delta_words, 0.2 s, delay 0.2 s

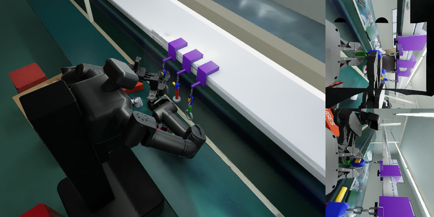R 2 990 1144, 22 0 98, 98 0 -22, 34. L -6 1058 1148, 96 24 -13, -14 3 -99, 18. Camera 1292, 0 76 65, 100 1 0

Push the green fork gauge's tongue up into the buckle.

R right 0 tipaway 0 close 8 L up 14 near 1 tipaway 0 close 18
